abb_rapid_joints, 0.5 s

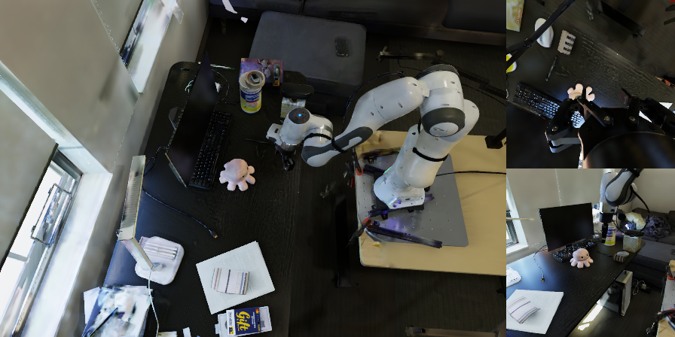R joints -12 -1 7 -142 2 148 -30, 500 -45 222, 12 -1 -99, -41 91 -6, 80. Camera 558 627 1514, 4 -44 -90, -100 -6 -1
MoveAbsJ [-11.8,-1.4,6.7,-142.0,1.6,147.9,-29.7], vmax, fine, tool0;
g_MoveTo 79.5;

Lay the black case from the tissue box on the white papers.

MoveAbsJ [-19.9,-3.6,-6.4,-146.1,18.0,153.8,-46.7], vmax, fine, tool0;
g_MoveTo 88.4;
